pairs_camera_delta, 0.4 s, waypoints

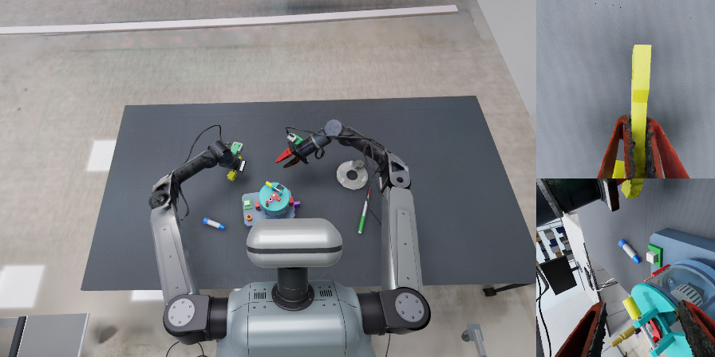R 52 -57 1097, -78 48 41, 60 37 71, 43. L -139 -47 1264, 14 20 97, 94 27 -19, 8. Camera 1189, -2 -40 -92

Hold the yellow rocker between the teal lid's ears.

R: rotation rx=+0.1 ry=+0.0 rz=-0.1 grip=+1 | L: position x=+39 y=-1 z=-29 rotation rx=-6.3 ry=+2.1 rz=-23.4 grip=-8
